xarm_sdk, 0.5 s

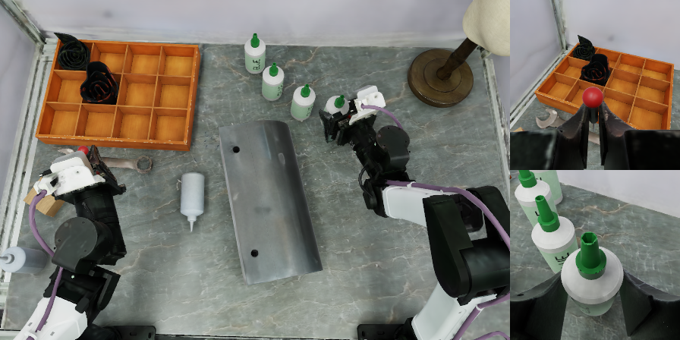R 496 -179 83, 90 40 -15, 40 -91 1, 50. L 341 294 231, 95 33 2, 33 -95 -1, 9. Camera 116 2 866, 29 0 -96, -1 -100 0
right.set_servo_cartesian([496.3, -178.6, 82.6, 177.5, -81.3, 26.3])
right.set_gripper_position(500)
left.set_servo_cartesian([340.7, 294.4, 231.4, -14.7, -88.6, -146.2])
left.set_gripper_position(88)

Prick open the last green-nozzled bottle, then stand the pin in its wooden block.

right.set_servo_cartesian([490.2, -185.1, 57.9, 181.1, -80.1, 21.3])
right.set_gripper_position(79)
left.set_servo_cartesian([328.1, 370.7, 187.9, -74.1, -89.6, -69.0])
left.set_gripper_position(0)
